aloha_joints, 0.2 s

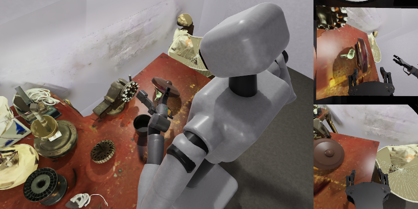R joints -26 29 46 -110 6 36 64, 363 -432 213, 75 31 -58, 39 -92 2, 72. L joints 5 34 40 -125 -90 13 28, 336 -50 179, 58 -71 -40, -12 -56 82, 72. Camera -69 397 975, 40 -39 -83, -71 -71 -1
[0.081, 0.598, 0.706, -2.187, -1.564, 0.234, 0.484, 1.00, -0.462, 0.507, 0.798, -1.927, 0.106, 0.630, 1.118, 1.00]

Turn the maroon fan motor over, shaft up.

[0.077, 0.572, 0.731, -2.147, -1.524, 0.217, 0.467, 1.00, -0.462, 0.507, 0.798, -1.927, 0.106, 0.630, 1.118, 1.00]
